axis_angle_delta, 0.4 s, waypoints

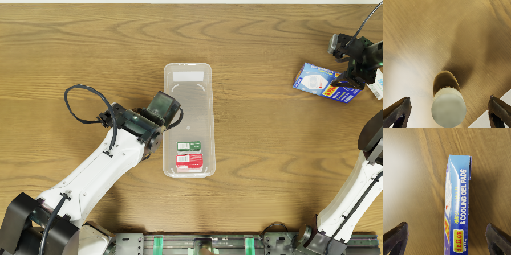R 438 -357 141, 14 39 -91, 95 -31 1, 70. L 265 178 109, 29 31 -90, 76 -64 2, 68. Camera 30 35 893, 32 -1 -95, 0 -100 1

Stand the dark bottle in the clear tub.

right position: 0.0 0.0 0.0; rotation: -0.45 -0.71 0.53 0.1; gripper: 7.0
left position: 0.0 0.1 -0.6; rotation: 0.50 0.86 -0.02 1.4; gripper: 6.9
